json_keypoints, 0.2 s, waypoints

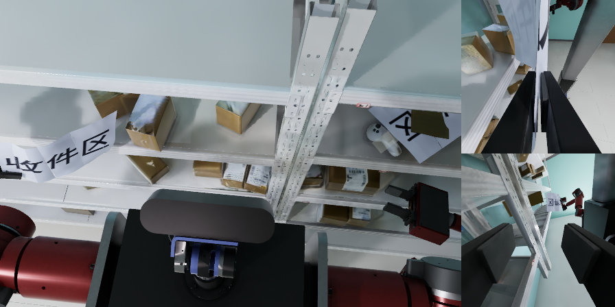R 304 -432 75, 25 97 6, -93 22 29, 50. L 251 542 146, 18 -85 -49, -98 -18 -5, 2. Camera -93 -42 1127, 42 4 -91, 10 -100 0
{"right": {"points": [273.7, -547.6, 66.8, 336.5, -439.5, 64.3, 271.2, -423.9, 84.8]}, "left": {"points": [229.5, 643.7, 205.2, 240.3, 539.6, 145.4, 261.9, 543.5, 146.5]}}

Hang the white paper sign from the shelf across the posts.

{"right": {"points": [277.7, -542.9, 70.6, 334.8, -431.8, 65.6, 267.8, -418.8, 81.9]}, "left": {"points": [228.5, 646.9, 207.8, 240.9, 544.4, 145.8, 260.6, 547.8, 147.4]}}
